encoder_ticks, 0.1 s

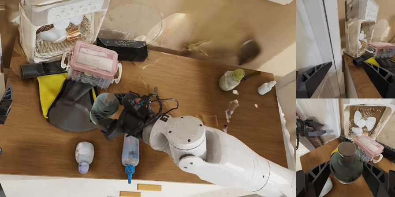R joints -10 -45 11 -121 108 41 -34, 426 58 125, 49 62 -62, 77 -63 -2, 59. L joints 93 -82 -125 -127 6 48 -53, 463 330 99, 93 -21 -29, -23 -97 -3, 90. Camera 131 207 873, 39 -31 -87, 1 -94 34
1937,1534,2174,671,3275,2519,1661,59,3109,1121,627,608,2121,2597,1440,90

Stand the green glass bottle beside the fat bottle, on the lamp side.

1944,1604,2176,692,3271,2535,1678,18,3109,1121,627,608,2121,2597,1440,90
